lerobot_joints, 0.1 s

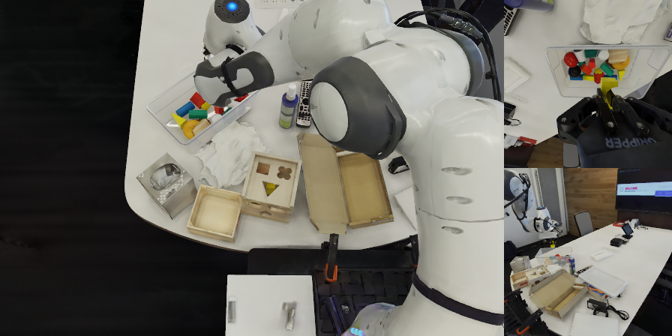R joints 20 47 10 -93 -14 160 -5, 671 388 218, 30 19 -93, -66 75 -6, 16. Camera -10 293 1008, 45 -2 -89, -1 -100 1
{"j1.pos": 20.4, "j2.pos": 47.4, "j3.pos": 10.0, "j4.pos": -92.7, "j5.pos": -14.3, "j6.pos": 160.5, "j7.pos": -5.0, "grip.pos": 18}

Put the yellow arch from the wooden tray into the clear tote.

{"j1.pos": 19.8, "j2.pos": 50.9, "j3.pos": 10.9, "j4.pos": -88.8, "j5.pos": -14.0, "j6.pos": 162.2, "j7.pos": -6.4, "grip.pos": 0}
